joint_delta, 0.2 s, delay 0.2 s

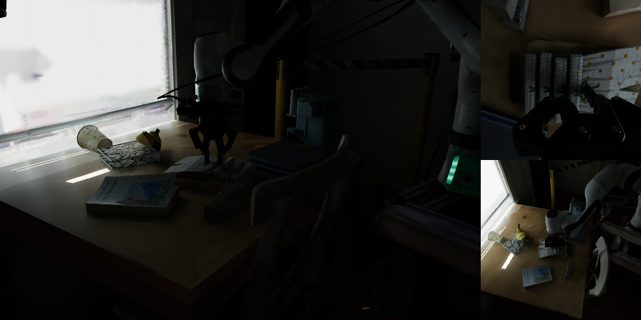R joints 33 42 12 -95 -11 135 107, 488 477 65, -1 0 -100, 82 57 -1, 36. Camera -438 1104 449, 75 -58 -33, -62 -79 0

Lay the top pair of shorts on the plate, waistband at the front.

R505496494489494509508501
